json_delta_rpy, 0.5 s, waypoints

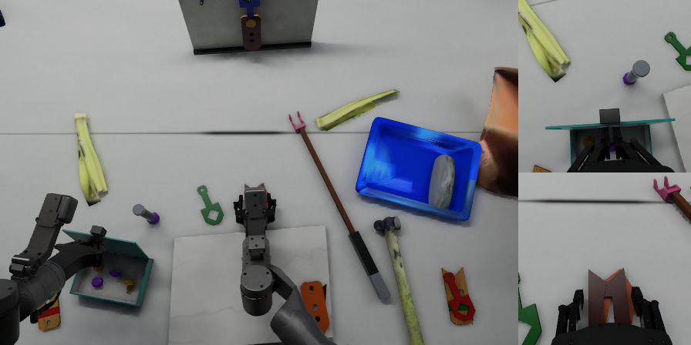R 652 40 19, 81 5 -58, 7 -100 1, 59. L 529 349 147, 48 -7 -87, -15 -99 0, 5. Camera 451 8 864, 30 3 -95, 2 -100 -2

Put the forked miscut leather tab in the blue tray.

{"right": {"position": {"x": 0.2, "y": 0.2, "z": 0.5}, "rotation": {"roll": 0.5, "pitch": 0.5, "yaw": 0.0}, "grip": 0.05}, "left": {"position": {"x": -46.9, "y": 6.4, "z": -33.8}, "rotation": {"roll": 0.0, "pitch": 1.6, "yaw": -9.8}, "grip": 0.28}}
